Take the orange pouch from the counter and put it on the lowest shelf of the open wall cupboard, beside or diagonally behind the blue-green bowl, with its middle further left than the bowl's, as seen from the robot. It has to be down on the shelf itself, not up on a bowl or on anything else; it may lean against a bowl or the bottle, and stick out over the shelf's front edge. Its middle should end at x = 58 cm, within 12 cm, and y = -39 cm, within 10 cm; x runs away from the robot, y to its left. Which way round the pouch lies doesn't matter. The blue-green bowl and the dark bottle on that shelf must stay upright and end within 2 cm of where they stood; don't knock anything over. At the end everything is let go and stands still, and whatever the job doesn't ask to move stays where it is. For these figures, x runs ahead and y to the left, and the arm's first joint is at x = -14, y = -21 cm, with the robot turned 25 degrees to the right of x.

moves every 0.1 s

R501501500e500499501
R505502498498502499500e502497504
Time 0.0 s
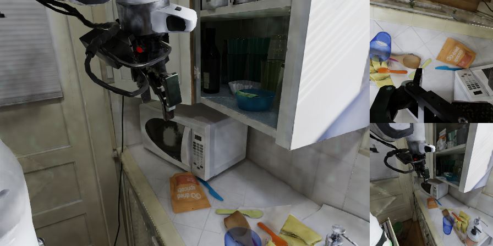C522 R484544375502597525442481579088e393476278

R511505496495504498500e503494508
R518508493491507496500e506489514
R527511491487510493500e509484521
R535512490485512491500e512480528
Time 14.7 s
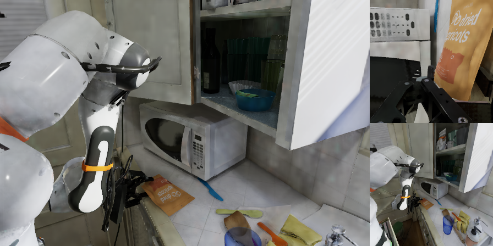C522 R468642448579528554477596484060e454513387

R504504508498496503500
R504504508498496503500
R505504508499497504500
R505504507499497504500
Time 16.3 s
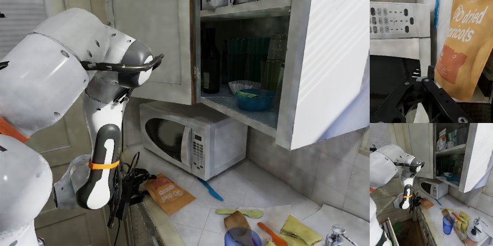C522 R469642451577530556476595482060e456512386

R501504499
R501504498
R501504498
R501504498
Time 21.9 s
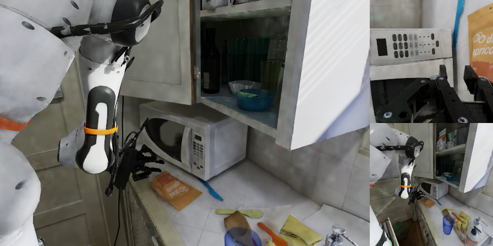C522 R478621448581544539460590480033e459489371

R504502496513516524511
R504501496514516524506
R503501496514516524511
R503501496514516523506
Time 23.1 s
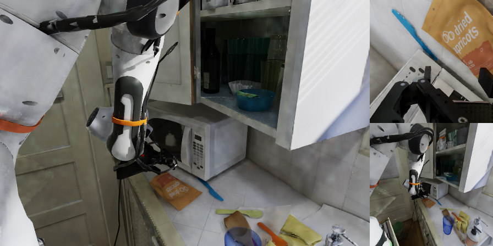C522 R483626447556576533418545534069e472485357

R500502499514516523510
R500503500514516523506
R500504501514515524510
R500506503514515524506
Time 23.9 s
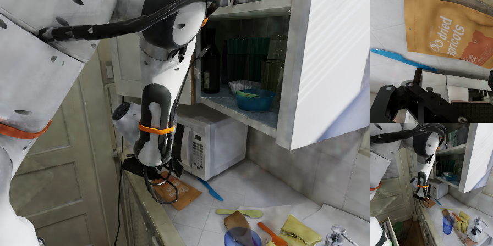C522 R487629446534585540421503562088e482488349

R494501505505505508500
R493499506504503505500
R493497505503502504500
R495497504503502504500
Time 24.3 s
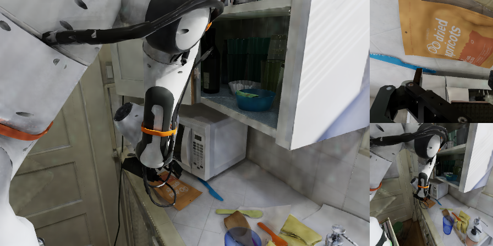C522 R486629447532585541423499563088e484489348

R496498503502502503500
R499499501
hold
hold
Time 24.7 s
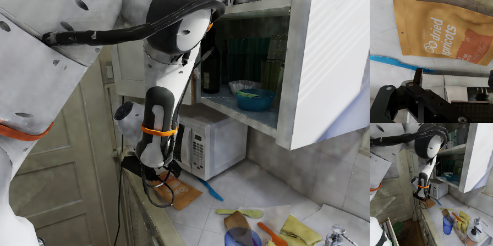C522 R485629448531585542424496564088e484489348

hold
hold
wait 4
R509507510
R519513520
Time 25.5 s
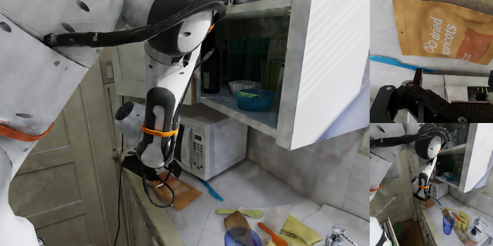C522 R486628449531585542424495565088e485491348

R522517523
R526524527499498500494
R526529529498498500494
R523527527498498500500
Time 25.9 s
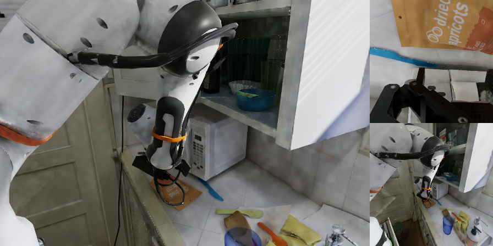C522 R494632456532584543424495565082e489497350

R521531528498498501500
R519533526498498501500
R514529520498498501500
R511530517498498501500
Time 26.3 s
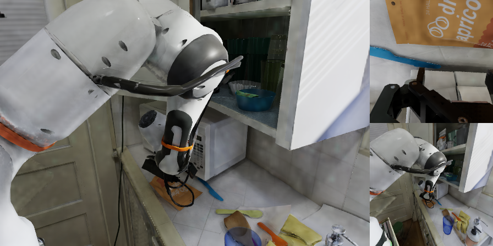C522 R500640462531585543424495565082e493507354

R509528514
R508526512
R506522510
R505520509
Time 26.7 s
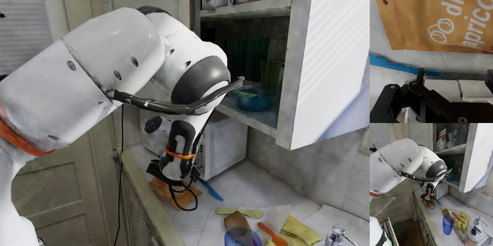C522 R503646465530585543424494565082e494514356

R504517508498498499500
R503515507498498499500
R503514506498498499500
R502511505498498499500
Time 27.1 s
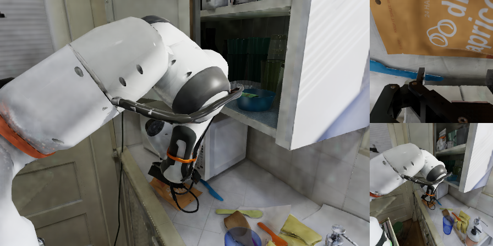C522 R504649466530585543425494565082e495517357

R502511504498498499500
R502512504498498499500
R502511503498498499500
R501509503498497499500
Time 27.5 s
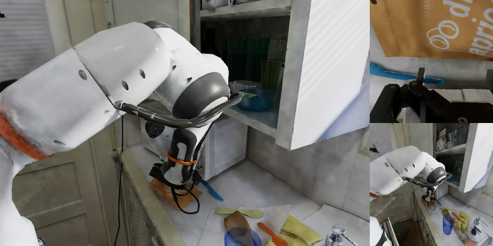C522 R504651467530585543425494566082e495519358

R500507502498497499500
R500505501498498499500
R500504501498498498500
R500504501498498498500
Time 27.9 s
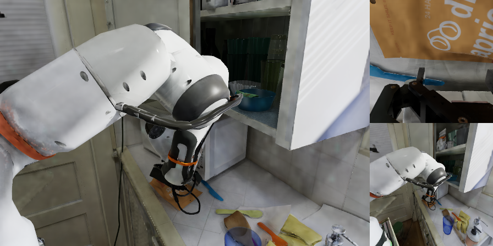C522 R505652467530585543424495565082e495520358

R499503501
hold
hold
hold
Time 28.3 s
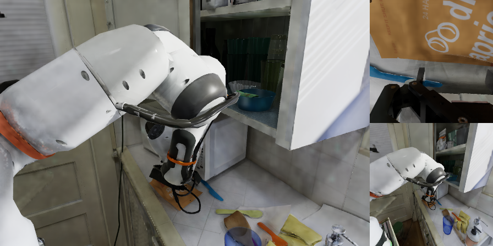C522 R504653468531585542423496564082e494520360

R501499498
R501499498
R500499498
R500499499
R500498499
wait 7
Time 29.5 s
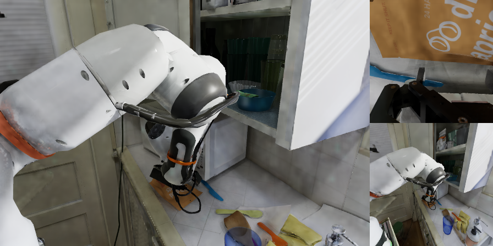C522 R505652468531585542423496564082e494520360

hold
R499500498
R499500498
R499500498
R497502496500500501500
R494504495500499502500
R493504493
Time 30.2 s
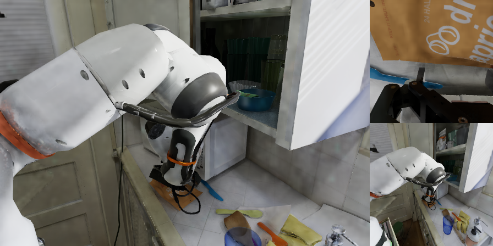C522 R504653467530586542423496564082e494520360

R493503492
R491501490
R488500488
R485499486501499500500
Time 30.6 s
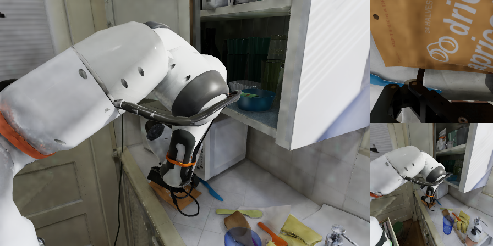C522 R501653464528586541422496563082e495519359

R483499484
R482499483
R483499483502500500500
R487499487
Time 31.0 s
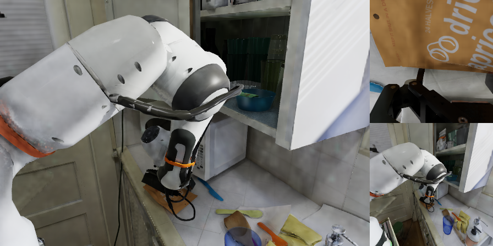C522 R496653460527587542421495561082e495516357

R490499489
R491500491
R491500492502501498500
R493500494
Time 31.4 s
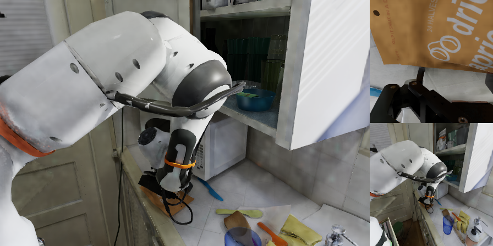C522 R494653457526587543420494560082e495515356

R493500495
R494500495501501498500
R495500496
R496500496
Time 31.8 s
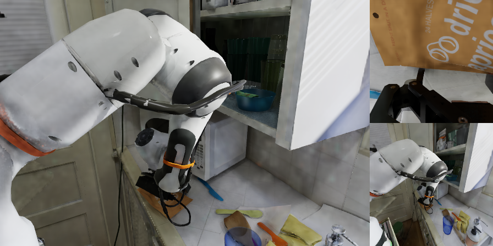C522 R491653455525587542420494560082e495514355

R496500496502501498500
R498500498502501498500
R499500499502502498500
R501500501502502498500
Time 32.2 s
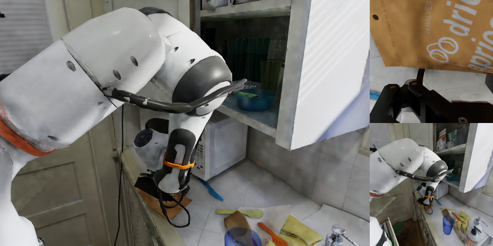C522 R491653454525587543419494559082e495513355

R501500502502502498500
R501500502502502498500
R501500502502502498500
R501500502502502498500
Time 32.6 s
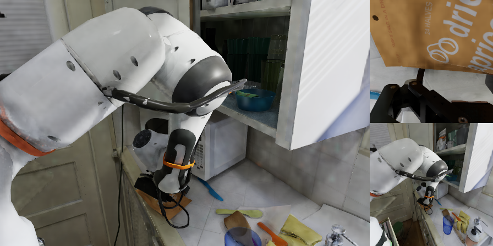C522 R491653454526586543420494560082e495513355

R501500502
R500501502
R500501502
R500501502
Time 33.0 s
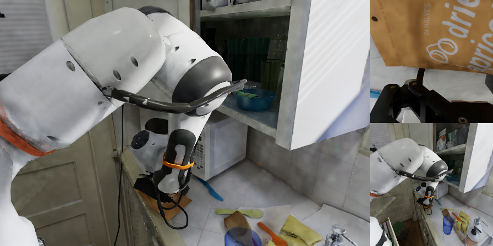C522 R491653454528586544421495561082e495513355

R500501502
R500501502
R500502502
R500502502
R500502502
R501501502
R501501502
R501501502
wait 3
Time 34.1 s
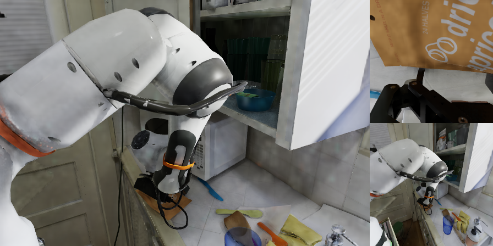C522 R491653454528586544421494561082e495514355

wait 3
R499500498499502500500
R498500496499505500500
R497500491499510500500
R496500487499515500500
R494499482499518501500
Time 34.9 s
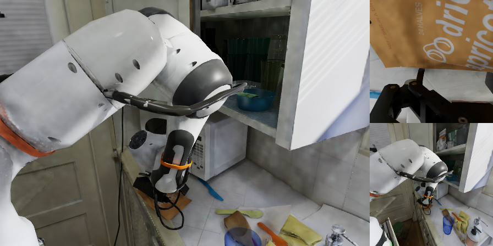C522 R491653454531585542425494566082e495514355

R493499478498520501500
R492499475498520501500
R491500472498521501500
R491500471498519501500
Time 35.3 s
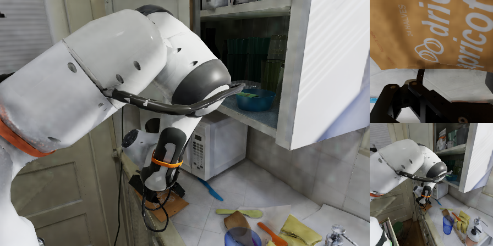C522 R490653452538585537438494578082e495513355

R491500471498517501500
R493500473497513501500
R494500475497511501500
R495494478497508500500
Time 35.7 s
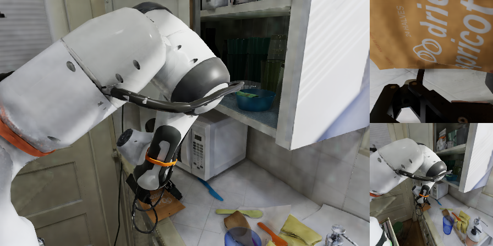C522 R489653449540585533446493584082e494512356

R496488481498506500500
R495470482495501495500
R496451483492497490500
R494440483489493485500
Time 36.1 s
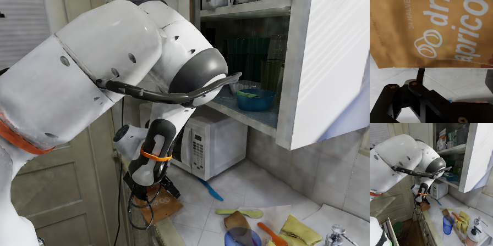C522 R487648448542586530446497584082e492508356

R493436482487490481500
R488447478486488479494
R484459475485487478494
R481470474485487478493
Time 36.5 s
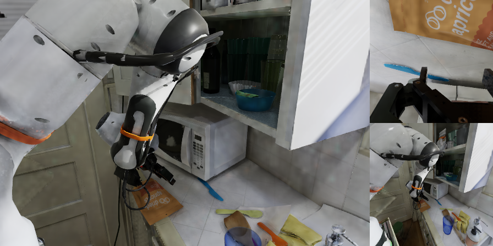C522 R482636446553581526437517576076e483496358

R479476474485488478500
R479478475485488478494
R480478476485487478500
R480478477486487478493
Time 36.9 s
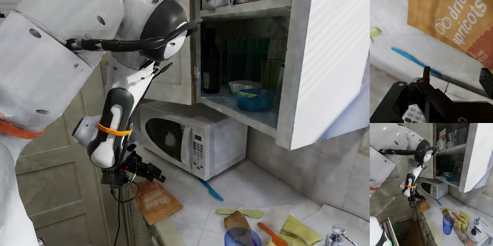C522 R474632442564573524433539563069e475493363

R481478478486487478500
R482480478486487479495
R482482479486487479500
R483485479486488478500
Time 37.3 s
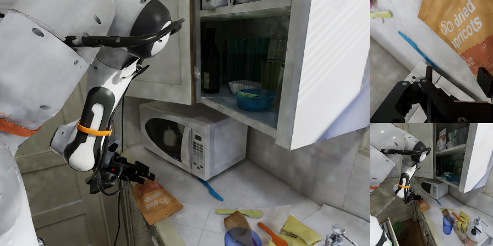C522 R466630438573563526434558547064e467492369

R483488479486488478500
R482493480486488478500
R482497480485488479500
R482502480485488479500
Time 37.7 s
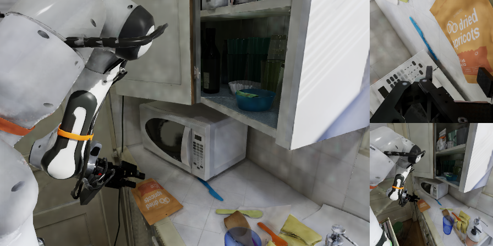C522 R459628434581551529442576529064e458494376

R482505481485488480500
R482508481485488479500
R482509482486488479500
R484509485487489480500
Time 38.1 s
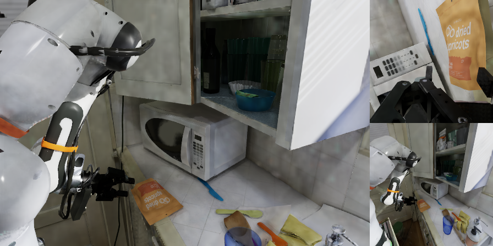C522 R451631429585540535454588510064e451501383

R486508489489490482500
R489506493491492484500
R495503497494495489500
R498501498495496490500
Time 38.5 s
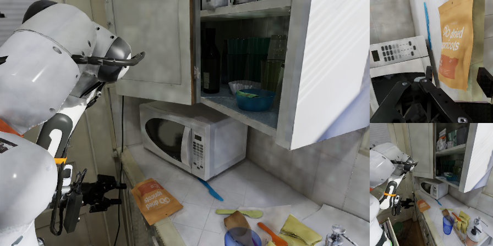C522 R446635426586533539464593499064e444507388

R500500499495496491500
R499499499495496491500
R498499499496495491500
R496499499496495491500
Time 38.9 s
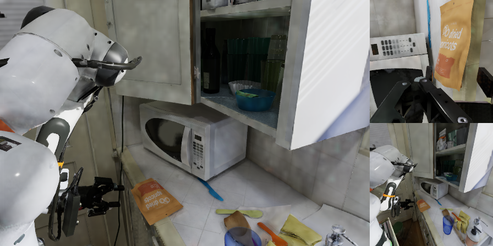C522 R445636425586530540470595493064e441510389

R496500499496495491500
R498499500497496492500
R501497501499498494500
R503496502500499495500
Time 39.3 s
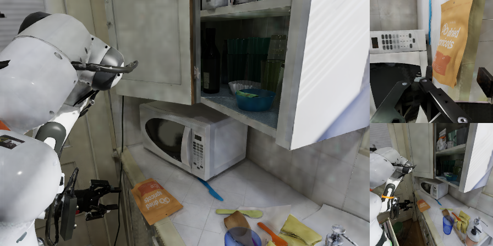C522 R443637424586528542474596489064e439512391

R505495503500499496500
R505494503500499496500
R505494503500499496500
R503495502500499497500
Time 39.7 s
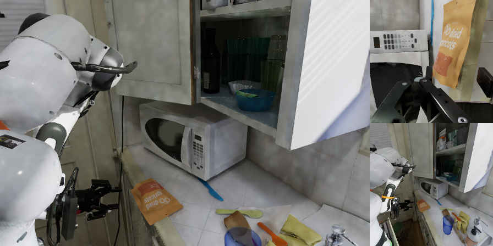C522 R444637424587526542476597489064e438513391

R502496502
R501497501
R501497501
R501497501
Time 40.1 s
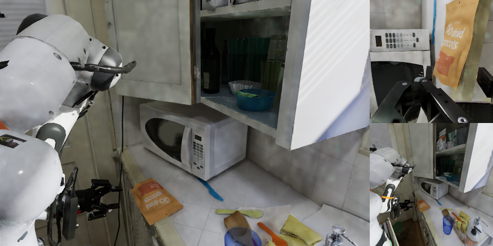C522 R444636425587525543478597489064e438513391

R500498501
R509504505502496498500
R518511509503493497500
R526517511503490495500
R528523509503489495500
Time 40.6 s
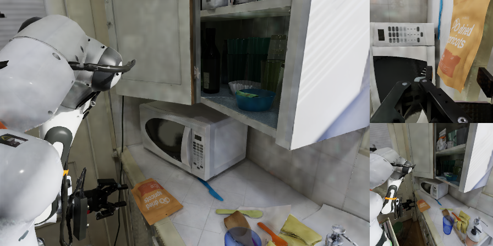C522 R449637429584519550484598490064e437514391

R528521508502492498500
R526518509501495500500
R516513506501498502500
R514511508501500504500
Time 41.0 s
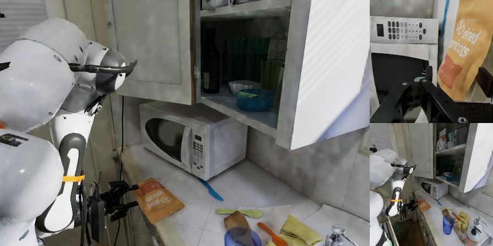C522 R457640432582514556489599490064e439516392

R514510508500501504500
R516510509500501505500
R514510506499501505500
R513509504499501504500
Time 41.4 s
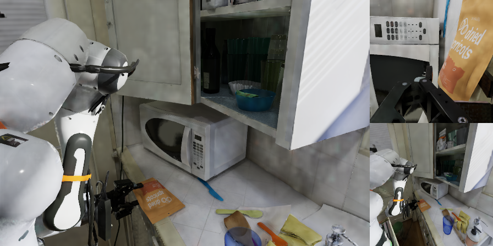C522 R461640435582514556489599491064e440517392

R511508503499501504500
R510507503498501504500
R508507503498501504500
R509507503498501504500
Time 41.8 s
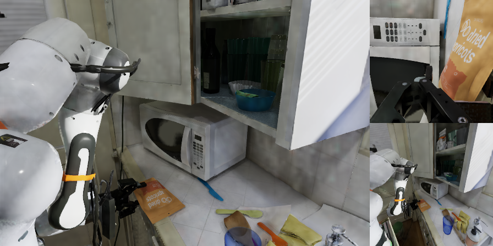C522 R463641437582514556489599492064e441517392

R509507503498501504500
R509507503498501504500
R507507501498501504500
R505507500498501504500
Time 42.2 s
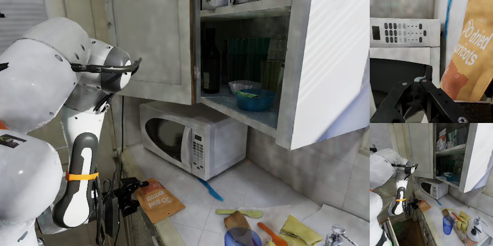C522 R465641438582514556489599492064e442516391

R503507498498500504500
R502507498498500504500
R502507498498500504500
R502507497498501504500
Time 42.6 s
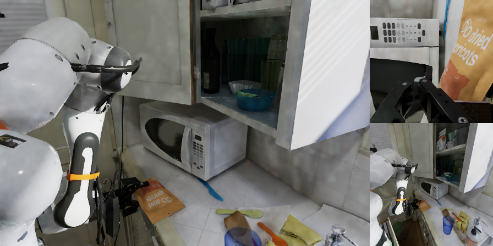C522 R466641439582515556488599491064e443516391

R502505497498501503500
R502504497
R500504497
R499504496
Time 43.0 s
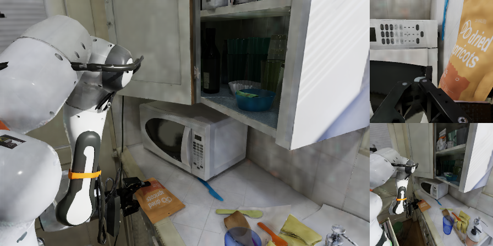C522 R466641439582517555486599491064e443515391

R498504496
R498504496
R498504496
R498504496
R498504497
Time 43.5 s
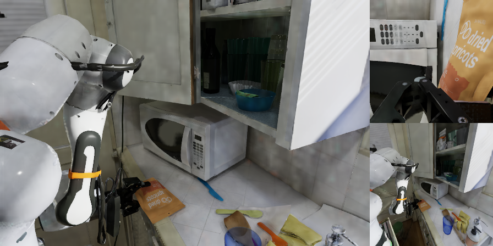C522 R466641438582517555486599490064e444515391

R498504497
R499504497
R499504498500500500460
R499503498500500500460
R499502498500500500460
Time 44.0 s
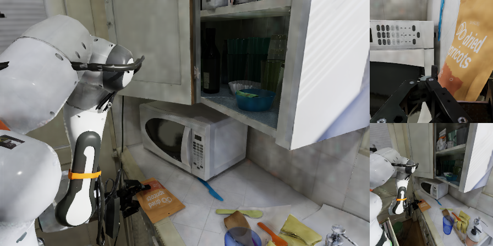C522 R466643437581519555485598489047e444515391

R500498501501500499460
R500497503502500499460
R500496504502500499468
R501496504502500499477
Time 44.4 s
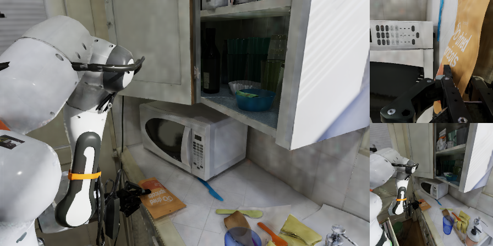C522 R466643437581519555485598489018e444516391

R500497503502500499482
R500498502501500500483
R500499501501500500483
hold
